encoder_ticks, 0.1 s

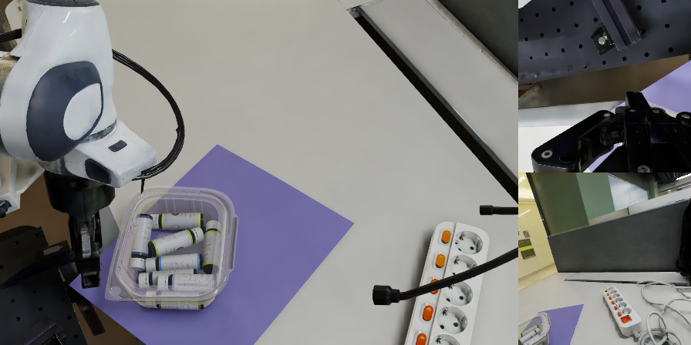R joints 58 -9 -23 -169 -15 142 61, 197 125 114, -20 -28 -94, 20 93 -32, 0. Camera 185 -363 864, 28 56 -78, 90 -45 0
2711,1948,1787,122,1881,3662,2743,0

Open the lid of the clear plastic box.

2728,2058,1798,100,1912,3798,2743,0
